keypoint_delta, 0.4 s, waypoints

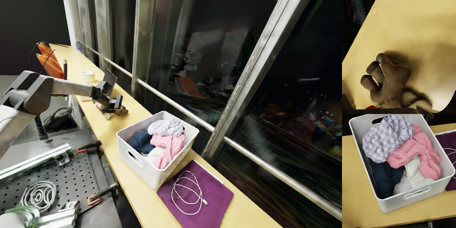R -339 484 756, 30 74 60, 8 61 -79, 55. Camera 566, 11 49 87, 98 -21 0

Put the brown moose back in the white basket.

R522488498499487514461513505
